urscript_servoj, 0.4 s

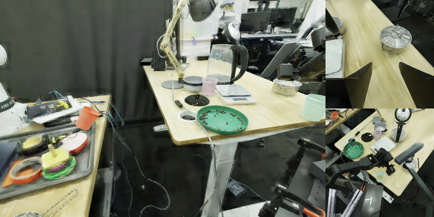R joints -17 78 45 -8 6 5, 362 -128 114, 69 -32 -65, -42 -91 1, 50. Camera -156 554 337, 86 -18 -48, -21 -98 -2
servoj([-0.2917, 1.3604, 0.7817, -0.1343, 0.1098, 0.0838])
rq_move(107)

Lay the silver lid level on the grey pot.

servoj([-0.4242, 1.6619, 1.0935, -0.1299, 0.0622, 0.0526])
rq_move(126)
